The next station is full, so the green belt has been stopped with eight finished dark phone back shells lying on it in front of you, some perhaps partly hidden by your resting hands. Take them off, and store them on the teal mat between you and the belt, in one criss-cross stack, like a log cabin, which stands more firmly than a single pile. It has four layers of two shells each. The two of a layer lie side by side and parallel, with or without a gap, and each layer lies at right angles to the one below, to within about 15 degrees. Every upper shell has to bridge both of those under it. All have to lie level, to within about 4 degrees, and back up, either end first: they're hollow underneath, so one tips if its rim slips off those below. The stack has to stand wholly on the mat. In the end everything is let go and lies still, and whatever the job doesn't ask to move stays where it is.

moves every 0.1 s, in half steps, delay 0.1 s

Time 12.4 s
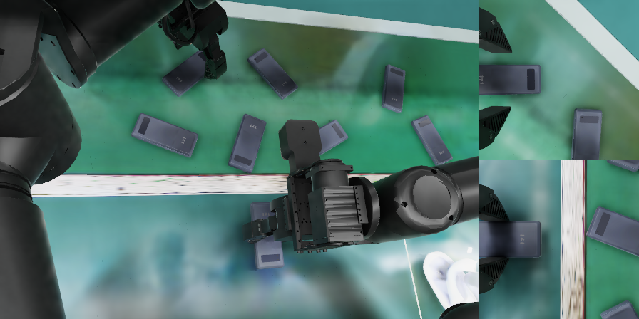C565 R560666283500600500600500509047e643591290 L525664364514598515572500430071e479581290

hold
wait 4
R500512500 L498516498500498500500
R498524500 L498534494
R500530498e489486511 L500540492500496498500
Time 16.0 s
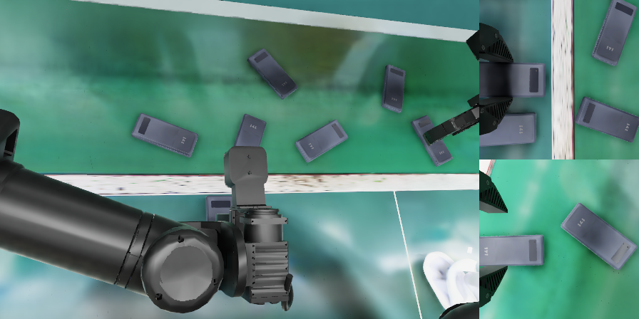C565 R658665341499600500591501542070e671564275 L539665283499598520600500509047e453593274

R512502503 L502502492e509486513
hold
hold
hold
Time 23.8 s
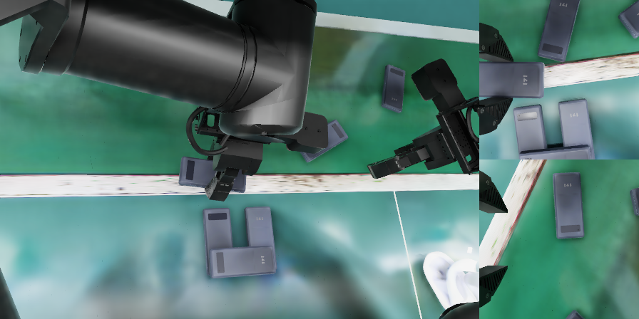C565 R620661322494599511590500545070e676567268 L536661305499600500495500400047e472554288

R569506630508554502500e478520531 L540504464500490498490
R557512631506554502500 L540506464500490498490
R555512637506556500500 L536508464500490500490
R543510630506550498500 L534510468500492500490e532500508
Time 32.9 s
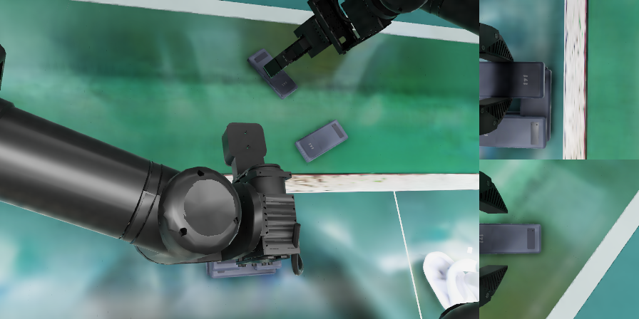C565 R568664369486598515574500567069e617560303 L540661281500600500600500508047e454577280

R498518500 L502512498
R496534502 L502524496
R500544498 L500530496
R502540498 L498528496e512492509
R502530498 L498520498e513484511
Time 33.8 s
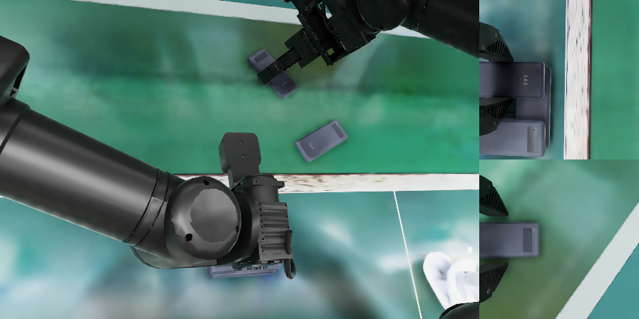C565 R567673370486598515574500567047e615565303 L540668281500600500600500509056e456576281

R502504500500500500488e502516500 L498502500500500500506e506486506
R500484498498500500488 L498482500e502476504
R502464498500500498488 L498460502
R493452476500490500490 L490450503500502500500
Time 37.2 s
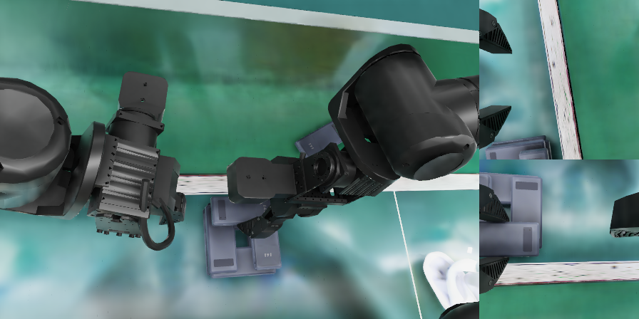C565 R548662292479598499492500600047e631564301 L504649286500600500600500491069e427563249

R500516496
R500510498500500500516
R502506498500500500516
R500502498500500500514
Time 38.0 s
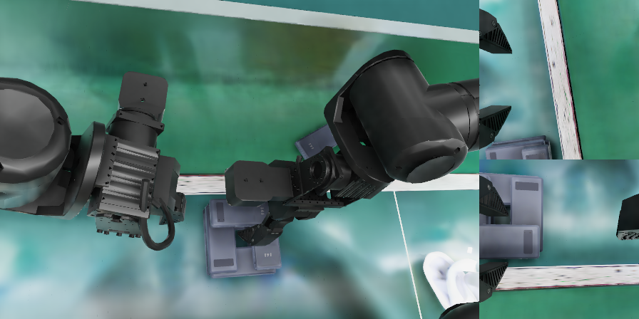C565 R548662291480598497492501600062e632564300 L504649286500600500600500491069e427563249

R540474542502486496500
R571482568502480492508e555480481
R590482585505474488508e565470473
R599490591505472486507
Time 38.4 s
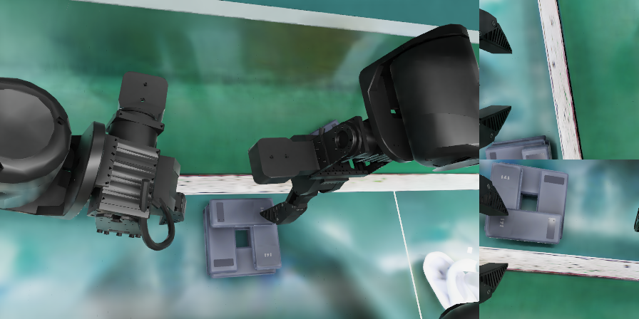C565 R558657301484599496479501598066e639559298 L504649286500600500600500491069e427563249

R601500589505472488500
R607516592505472486500
R609524594505474486500
R600530583505476488500e535506480
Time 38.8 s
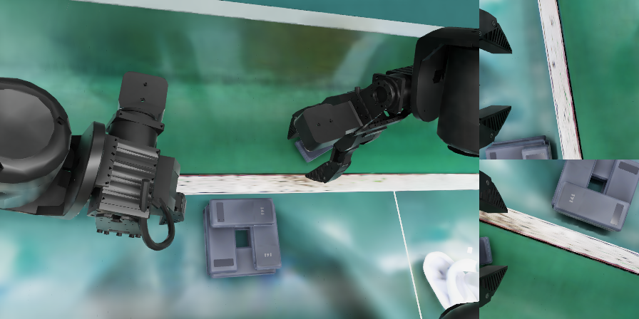C565 R579659322494600497455500589070e650553292 L504649286500600500600500491069e427563249

R590534575505480488500e529518485
R564532547502486492500
R542526530500492496500
R521514513
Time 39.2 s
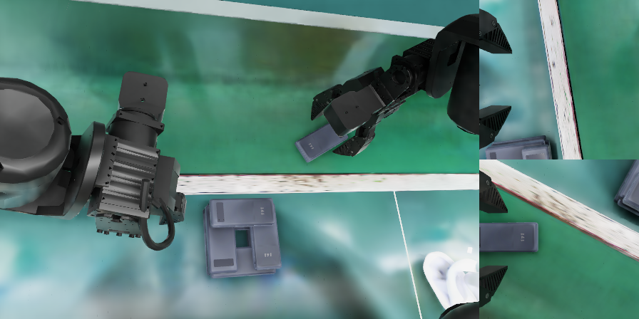C565 R592664334499600500445499583070e654554290 L504649286500600500600500491069e427563249

R510506503
hold
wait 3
R504518496
R504536494
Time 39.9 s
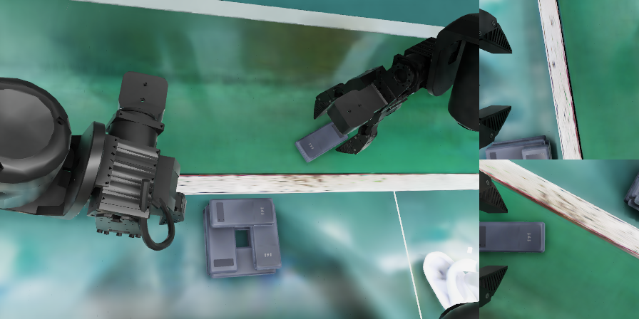C565 R593666334500600500445500583070e654555290 L504649286500600500600500491069e427563249

R504542494
R500538496
R500528500
R500520500
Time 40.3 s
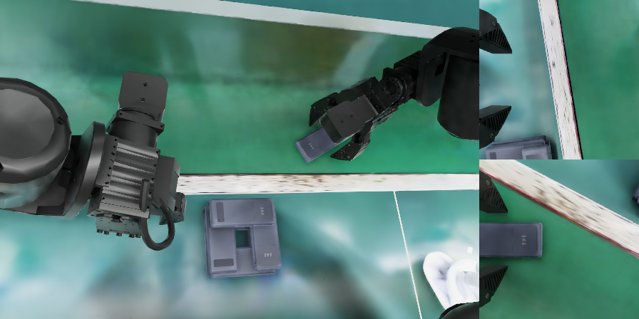C565 R594673334500600499445500583070e653558291 L504649286500600500600500491069e427563249

R500510500502500500464
R498504500502500500464
R498502500500500500472
R502498498500502500488
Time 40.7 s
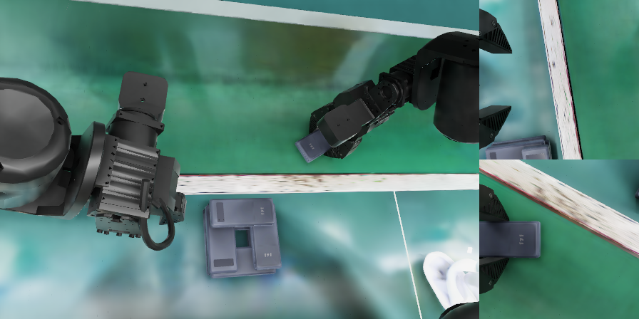C565 R594674334500600500445500583047e653558291 L504649286500600500600500491069e427563249

R502478500500502500488
R500458500500500500488
R483452483500504500490
R466454460502510500490
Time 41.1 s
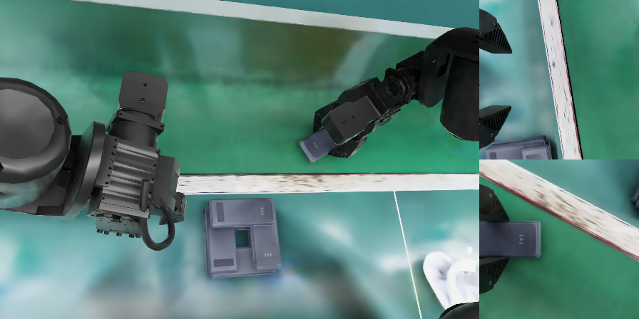C565 R594668332501600500447501585047e654557290 L504649286500600500600500491069e427563249

R440448425502516500490e498498502
R423440402500520502490e483508511
R410450387500520504490
R414460389502520502490
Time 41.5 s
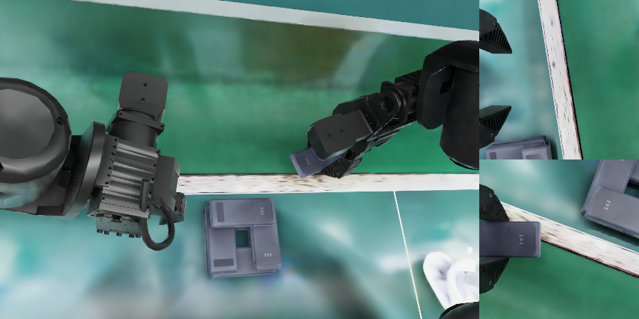C565 R583660317501600500459501591047e651557291 L504649286500600500600500491069e427563249

R412474387500520502490
R410482387498520504490
R406494381496520506490
R408494381500526502490e370450537
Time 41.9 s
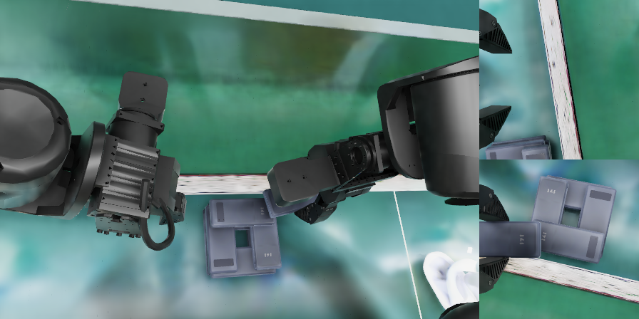C565 R568656296500600500473500596047e635567299 L504649286500600500600500491069e427563249

R403496367500528500490e360432533
R407498369502534496490e355432524
R435502402504534492490e379452516
R461508438505526488490e409474507
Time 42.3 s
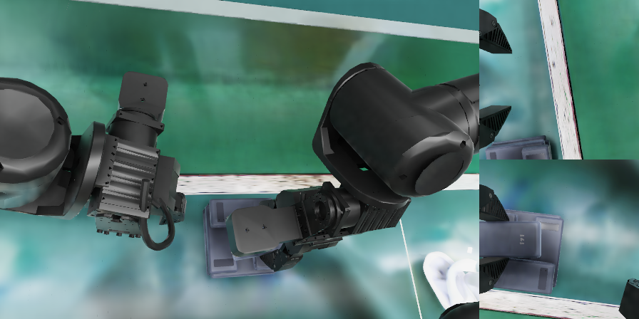C565 R552657274497600498488501599047e620563303 L504649286500600500600500491069e427563249

R489508479504508492490
hold
hold
hold
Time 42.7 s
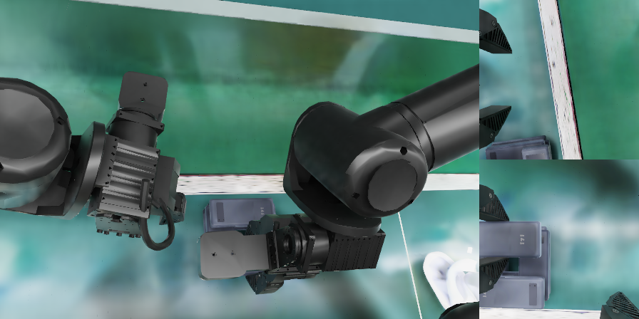C565 R551658272500600500491500600047e612560303 L504649286500600500600500491069e427563249

hold
R500512502
R500526504
R502530500
R502528498
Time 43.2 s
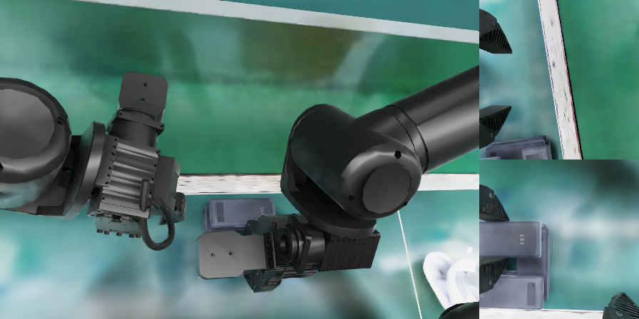C565 R551661273500600501491499600047e611563303 L504649286500600500600500491069e427563249

R500520498e506530498
R500516498e506528498
R498508498498502502516
R498502502500500502516
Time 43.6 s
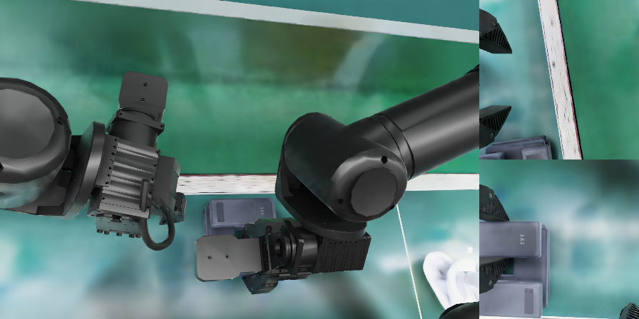C565 R551664272500600500491500600048e612567303 L504649286500600500600500491069e427563249

R498500502500500500514
R500502500498500500506
R500482500
R500460502
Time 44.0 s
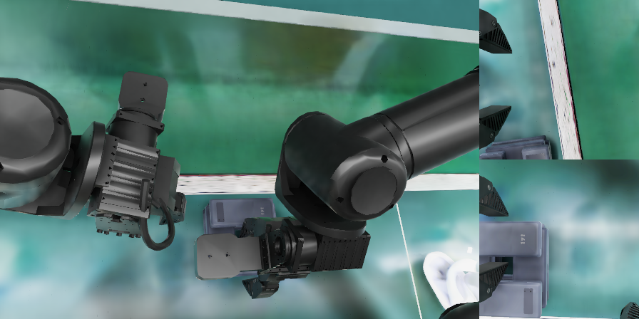C565 R551664272500600499491501600062e613567303 L504649286500600500600500491069e427563249

R521444515
R547442528
R584438544502500500508e601466487
R607432556502500500508
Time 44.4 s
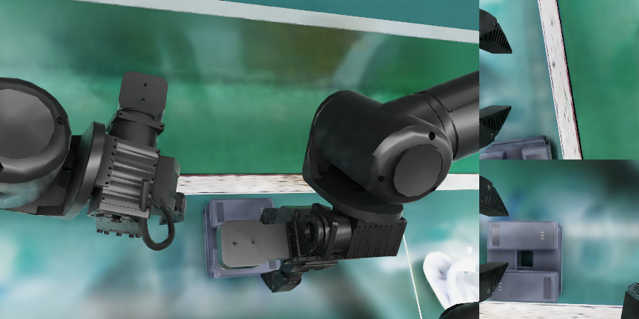C565 R561652276501600499491501600064e625561301 L504649286500600500600500491069e427563249

R615452562502502502507
R613474564
R606498550e615530444
R592510543e603506437
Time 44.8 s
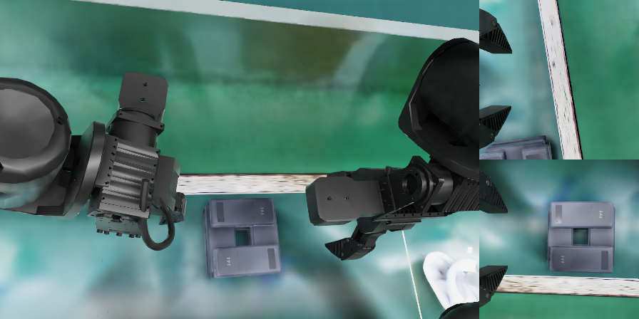C565 R581646287501600500491500600070e646561294 L504649286500600500600500491069e427563249

R567512530
R549510521
R524506507
R508502500e506488494
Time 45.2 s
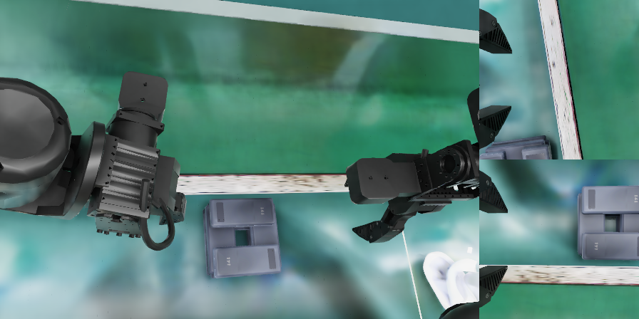C565 R594649293500600500492500600070e661562285 L504649286500600500600500491069e427563249

Re500486500
hold
hold
hold
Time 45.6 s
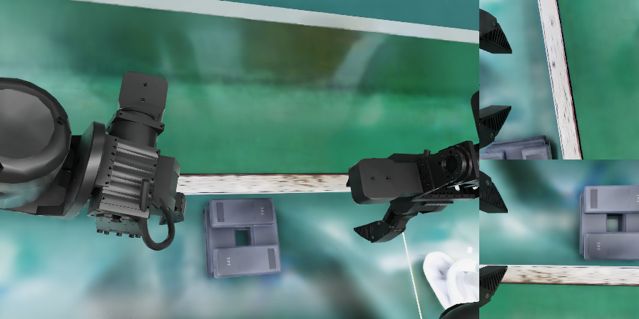C565 R594649293500600500491500600070e661561285 L504649286500600500600500491069e427563249

hold
hold
hold
hold
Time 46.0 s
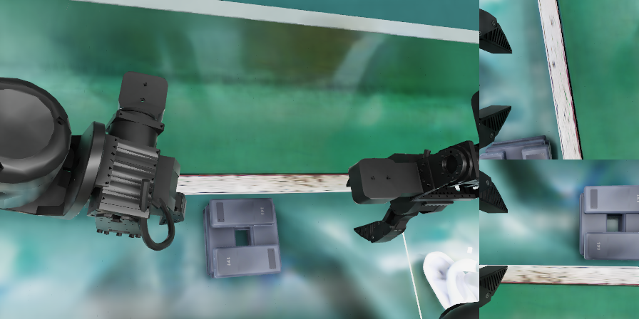C565 R594649293500600500491500600070e661561285 L504649286500600500600500491069e427563249

hold
hold
hold
hold
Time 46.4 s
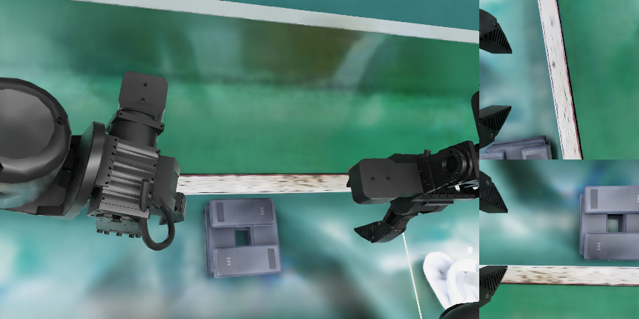C565 R594649293500600500491500600070e661561285 L504649286500600500600500491069e427563249

hold
hold
hold
hold
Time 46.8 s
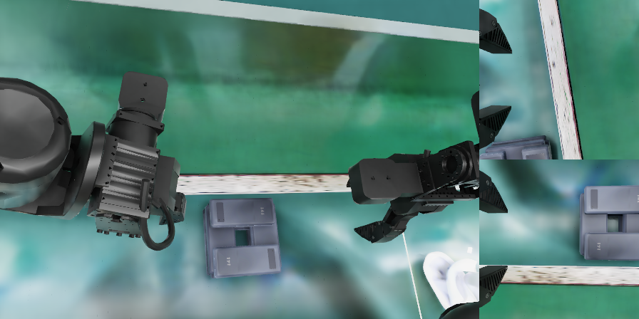C565 R594649293500600500491500600070e661561285 L504649286500600500600500491069e427563249

done
